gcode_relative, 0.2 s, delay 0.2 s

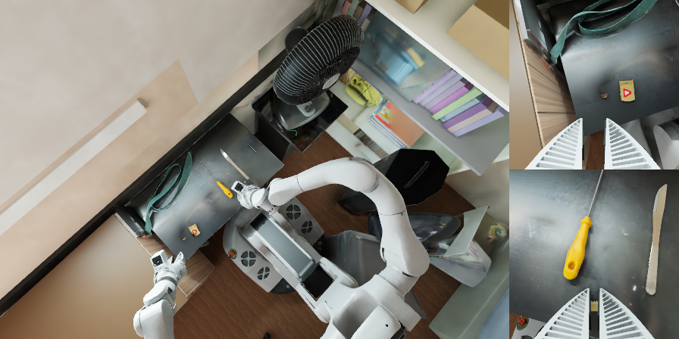R 579 -28 17, 37 9 -92, 24 -97 0, 10. L 557 349 146, 30 -9 -95, -30 -95 -1, 28. Camera 415 35 1300, 15 -15 -98, -70 -71 0

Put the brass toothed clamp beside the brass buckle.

T1 G91 G1 X0.6 Y-0.4 Z-0.2 A0.0 B0.0 C0.0 S10.7
T2 G91 G1 X0.0 Y0.0 Z0.0 A0.0 B0.0 C0.0 S29.1
